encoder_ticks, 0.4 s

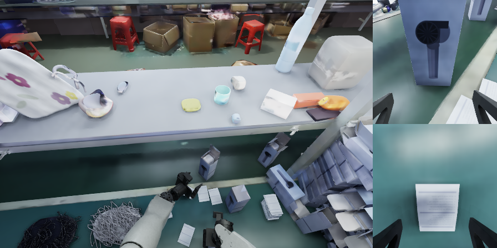R joints 11 -15 32 87 -72 -48 -57, 301 -90 49, 0 2 -100, -10 -99 -2, 74. L joints 14 5 -27 -37 3 -25 25, 584 -6 71, 64 -70 -32, -73 -68 0, 87. Torso joints -37. Base. Camera 159 59 1017, 66 -2 -75, 0 -100 2
2170,1874,2410,3033,1223,1504,1397,74,2207,2101,1741,1622,2087,1765,2335,87,-37,0,0,2048

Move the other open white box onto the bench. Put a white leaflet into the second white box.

2168,1873,2409,3022,1229,1509,1402,74,2250,2078,1741,1721,2083,1712,2339,89,-37,0,0,2048
